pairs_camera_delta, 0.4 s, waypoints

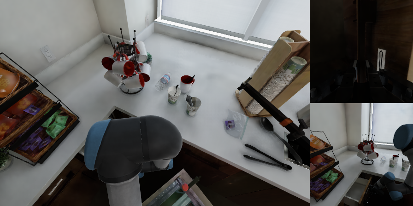R -220 292 937, -45 33 83, -76 -63 -16, 13. Camera 817, 0 -60 -80

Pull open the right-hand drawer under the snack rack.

position x=+35 y=+14 z=-12 rotation rx=+0.0 ry=+0.3 rz=-0.3 grip=-13
